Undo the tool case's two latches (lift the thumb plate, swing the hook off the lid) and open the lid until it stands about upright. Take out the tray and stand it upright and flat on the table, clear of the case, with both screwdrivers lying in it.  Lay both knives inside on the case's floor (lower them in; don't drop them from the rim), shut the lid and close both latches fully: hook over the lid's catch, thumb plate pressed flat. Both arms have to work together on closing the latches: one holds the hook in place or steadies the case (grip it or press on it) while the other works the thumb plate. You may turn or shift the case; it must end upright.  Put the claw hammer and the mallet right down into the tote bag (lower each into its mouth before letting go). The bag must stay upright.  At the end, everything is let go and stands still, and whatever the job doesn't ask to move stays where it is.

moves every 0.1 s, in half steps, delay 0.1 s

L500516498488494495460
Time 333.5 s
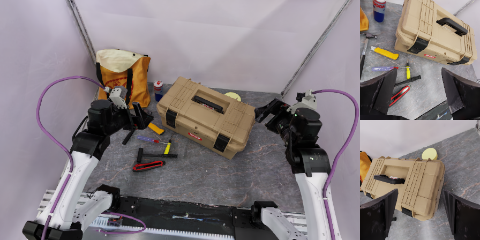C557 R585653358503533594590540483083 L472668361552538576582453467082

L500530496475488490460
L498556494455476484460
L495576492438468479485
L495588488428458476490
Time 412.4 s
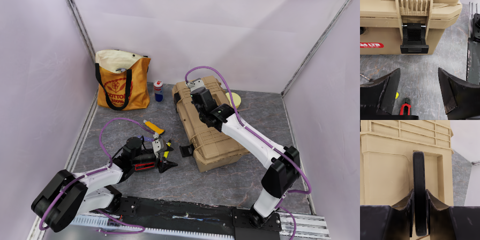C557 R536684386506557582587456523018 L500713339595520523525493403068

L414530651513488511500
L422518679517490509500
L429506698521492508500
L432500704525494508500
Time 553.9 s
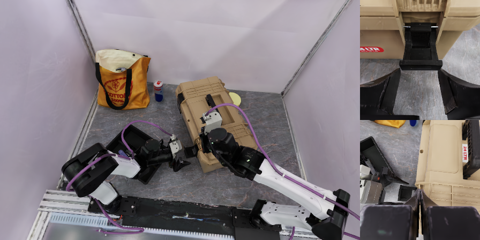C557 R525679347464546581591500540000 L518720342593524528529499404068

R500506498 L502496500
R498506496 L502496500
R498506496 L502496500
R500506498
R500506498 L502496500
R500506498
R502504498
R502504500
R502504500 L508496501502500500494
R502504500 L516496503502500500494
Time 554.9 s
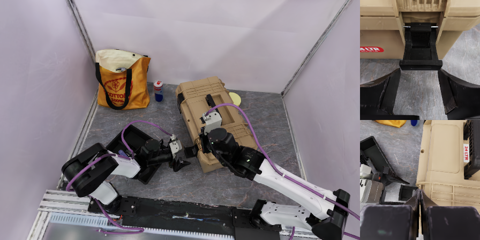C557 R525679347464546581591500541000 L518720342593524528529499404066

R502504498 L531498508502500500495
R502504500 L539496513
R502504500 L537488515
R502504500 L533482515506496496500
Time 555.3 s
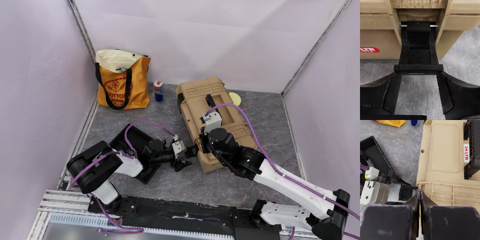C557 R525679347464546581591500541000 L521722342593527526527498404062

R502504498 L529480516506496494500
L531482516506496496500
L531484516504496496500
L525482514506496496500
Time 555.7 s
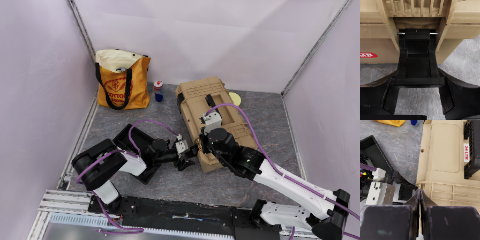C557 R525680347464546581591500541000 L524722343593526526528498404062

L523484512504496496500
L523484512504496496500
L527482514504496496500
L523482512506496496500
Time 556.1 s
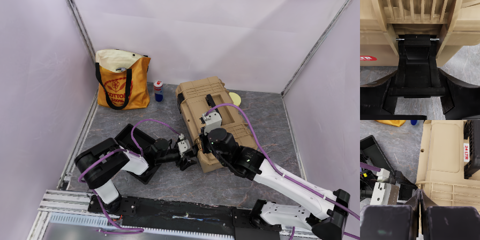C557 R525680347464546581591500541000 L526722343593526526528498404062

L517484511506496496500
L511486509504496496500
L511484509504498496500
L511486507504498496500
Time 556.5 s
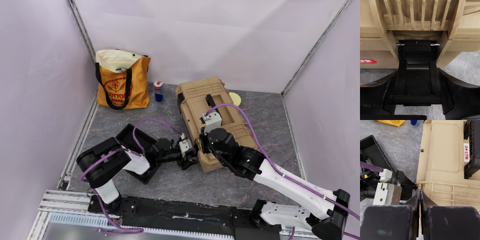C557 R525680347464546581591500541000 L527722344593526527528498404062

L511486507504498498500
L509486507
L506488506
L502494504
hold
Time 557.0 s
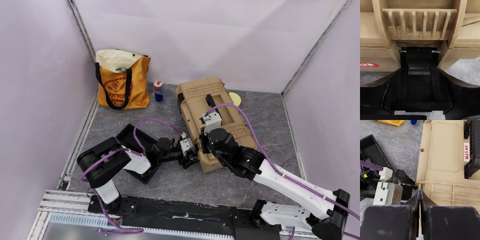C557 R526680346464546581591500541000 L528720345593524528529499404062

hold
hold
L500500498500500500495
L500502498500500500495
L500502498500500500495
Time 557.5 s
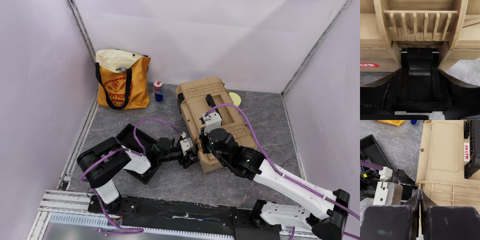C557 R526680346464546581591500541000 L528720345593524528529499404057

L498504498500500500495
L498504498500500500495
L498504498500500500495
L498504498500500500495
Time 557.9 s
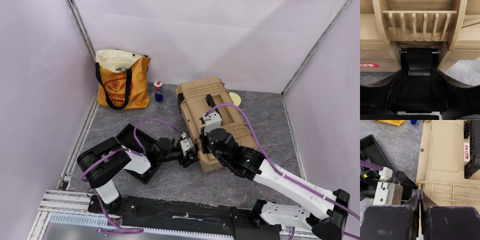C557 R526680346464546581591500541000 L528720345593524528529499404052

L498504498500500500495
L498504500500500500495
L498504500500500500495
L498504500500500500495
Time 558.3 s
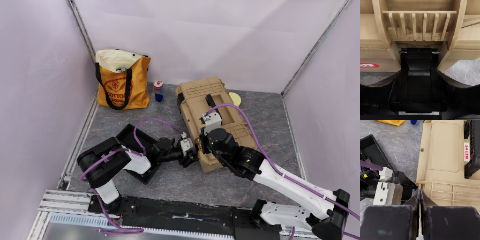C557 R526680346464546581591500541000 L528720345593524528529499404050

L498504500500500500508
L498504500
hold
L498504500
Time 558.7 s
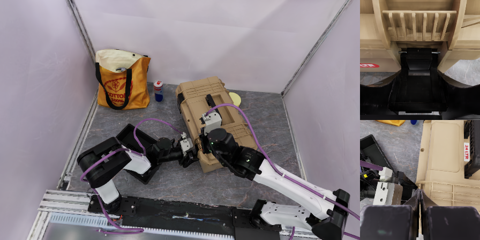C557 R526680346464546581591500541000 L528720345593524528529499404050

L498504500
L498504500
hold
hold
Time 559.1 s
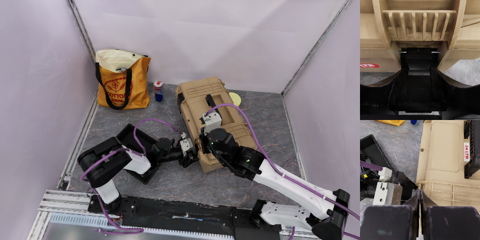C557 R526680346464546581591500541000 L528720345593523528529500404050

R500498502500500500508 L492500497
R500498502 L484496495
L473490492
L465484487
L459476483
L459468483
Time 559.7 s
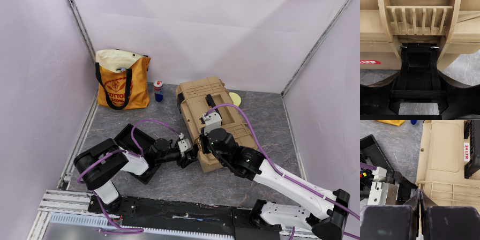C557 R526680346464546581591500541000 L525719344593523530530500405050

L463460485
L467454485
L473450488
L479446490
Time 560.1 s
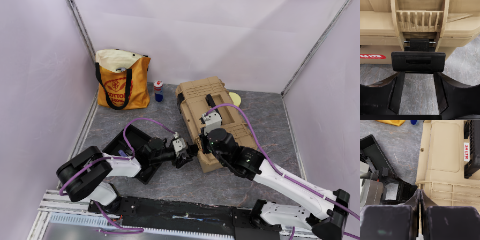C557 R526680346464546581591500541000 L519714342592524530531500405050

R494500498 L487448491
R490502497 L493448492
R490502497 L498460494
R484506497 L502460496
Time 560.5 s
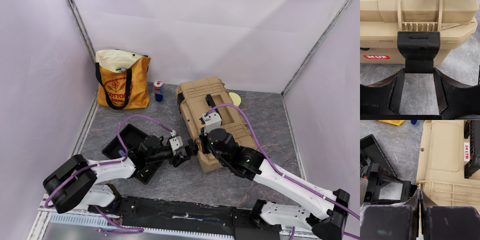C557 R525680346464546581591499541000 L517709342592525530531501405050

R482508497 L504460496
R482508499 L504460498
R482506499 L506458498500504494500
R482502501 L506458498500504494500
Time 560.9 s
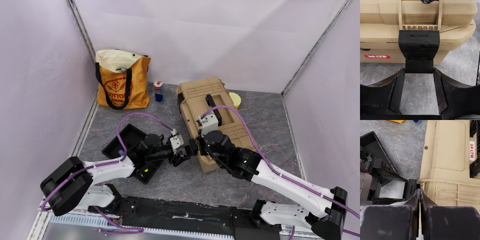C557 R523682345464548580591498542000 L517708342592527530531500405050

R480502502 L506456498501504492500
R480500502 L506454498501504492500
R480498504502504504500 L508454497501504492500
R484494505502504506500 L508454497501504492500
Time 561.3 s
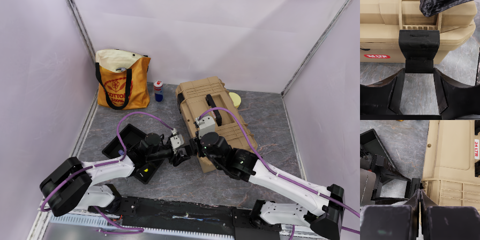C557 R521684344464549580591498542000 L517708342591528529531500405050

R487492507502504506500 L508454497501504492500
R489488507504504506500 L508456497503504490500
R491486507504504506500 L508456497503504490500
R491486507504502506500 L508456497503504490500
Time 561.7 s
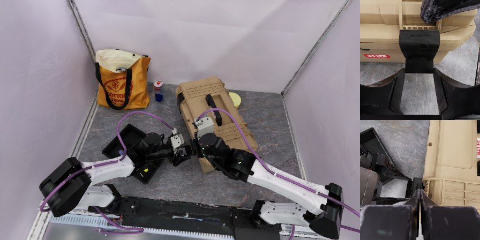C557 R521684344465549580591497542000 L517708342591528529531500405050

R491486509504502506500 L508458497503504490500
R491488507502502506500 L508466497503504492500
R492490505502502506500 L506480500502502494500
R496490502 L506490498
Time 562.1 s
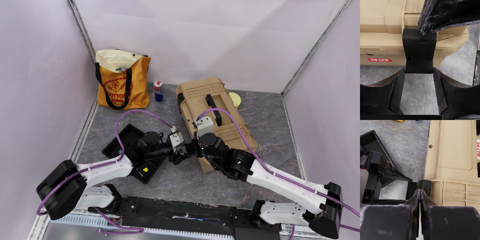C557 R520683344465548580591498541000 L518703342592525529530500405050

R498494502 L504496498
L504496498
L502496500
L502496500
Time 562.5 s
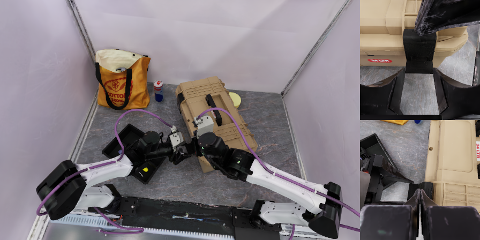C557 R519683345464546581591499540000 L518703342592525529530499405050

L502496500
L502496500
L502496502
L502496502
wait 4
R491514491
R483530485
R485544487
R491562493
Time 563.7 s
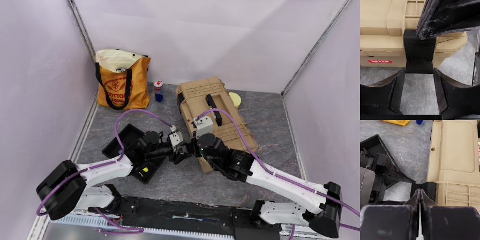C557 R517682343462545581591501542000 L518702342593524529530499405050

R508566501498504494500
R516554505498504494500 L498508500
R523536508 L498510500
R527526508 L498510500
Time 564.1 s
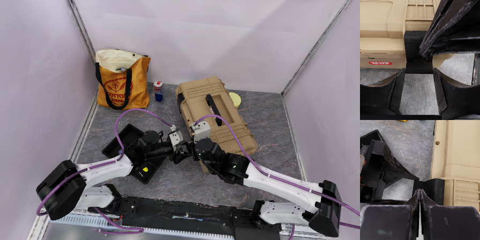C557 R517688343463546581591500542000 L518701342593523529530499405050

R527522508 L498512498
R522518502 L496514500500500502500
R514518499 L494522498502500500500
R512522497498496496500 L494532498502500498500
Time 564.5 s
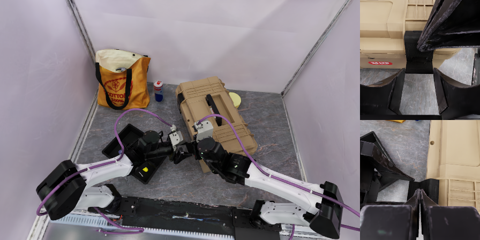C557 R520688344464545582592501539000 L518701342593522529530499404050

R512526497498496494500 L492540497502500496500
R512524497498496494500 L490548497
R512522497498496494500 L488550497498498500500
R512522497498496494500 L488554497
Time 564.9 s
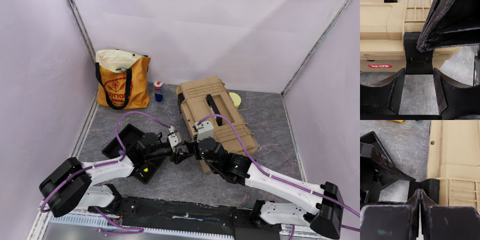C557 R520689344464545582592501540000 L519701342595516528528500404050

R512522497498496494500 L488558497496498506500
R510520497 L488564495495496508500
R506512498 L488566495495496508500
R502506500 L486568497493496511500
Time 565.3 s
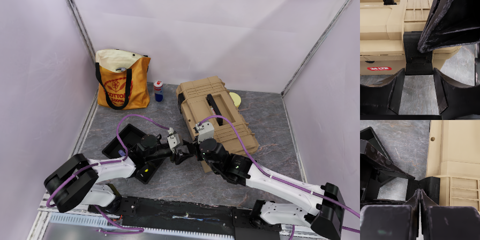C557 R521691344464547581591499541000 L520702342596510527527501404050

L484566499493494513500
L482564499491494515500
L480562498489494517500
L480562498489492519500
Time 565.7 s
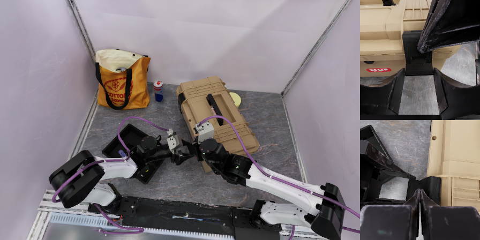C557 R521692344464547580591499542000 L521703342596508527527502404050

L480562498489492519500
L480562498489494519500
L480560498489494519500
L480558498489494517500
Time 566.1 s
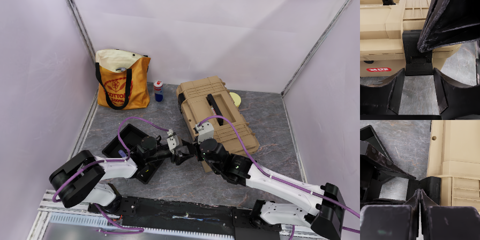C557 R521692344463547580591499542000 L520704342596509527527502404050

L484548495489496515500
L490536497491496511500
L494522496493498509500
L496514496494500504500
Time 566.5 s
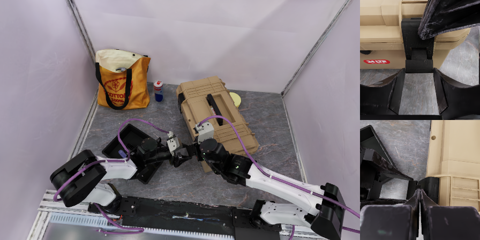C557 R521692344463547580591499542000 L519709342595514529529501404050

L496512498494500504500
L498506498
L500506496
L500504496
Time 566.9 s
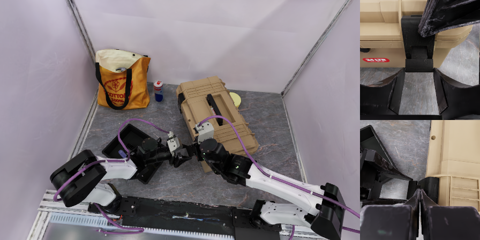C557 R521692344463547580591499542000 L519710342594515529529500404050

L500504496
hold
hold
hold
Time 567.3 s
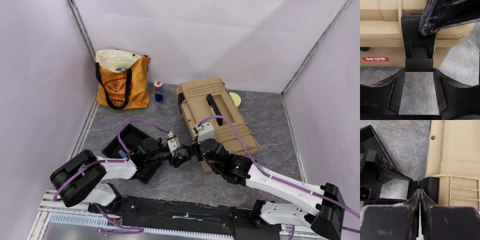C557 R521692344463547580591499542000 L518710342594516529530500404050

R500500500500502500490 L500498498500500500514
L500498498500500500510
R498496498 L502488500504500498507
R496492498 L509458511511500489500
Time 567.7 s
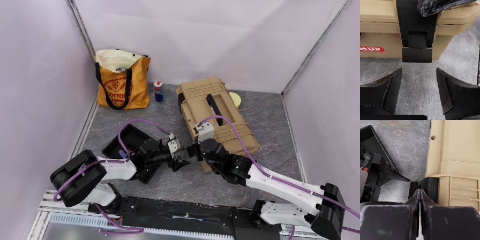C557 R521692344464547580591499542000 L516717340593525528530496405060

R492478497 L507450513513500487500
R486466495 L505448512513500489500
R492454499 L503452508511500493500
R498452502 L501462508508500495500
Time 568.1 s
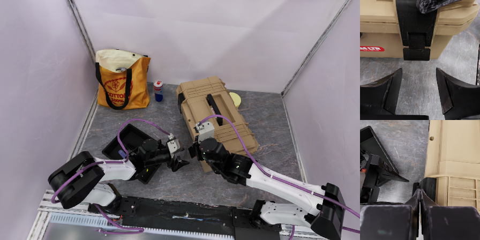C557 R521690344464547581591499541000 L516715339593524528530496405060

R502470500 L501468510508500497500
R512486501 L503472512508500497500
R516492503 L503470512510502497500
R518490505 L505466512510502495500
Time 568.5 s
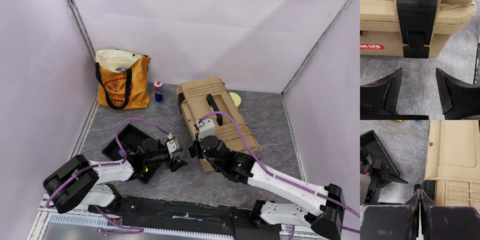C557 R522686345465547581592499540000 L514715339592526528530495405060

R516490503 L505464512512502495500
R510500499 L507464509511502493500
R508512497498494496500 L509464509511504493500
R506524496498494496500 L509464509512502495500
